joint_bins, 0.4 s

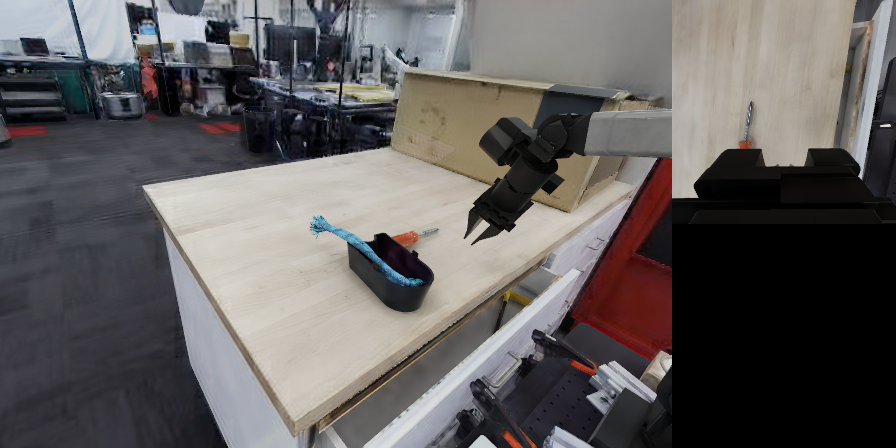R joints -2 92 79 -53 15 78, 376 -17 78, 38 -27 -88, -92 -16 -35, 15. Camera 98 558 393, 69 -55 -48, -59 -80 8

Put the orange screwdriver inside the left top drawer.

143 161 170 111 130 143 54
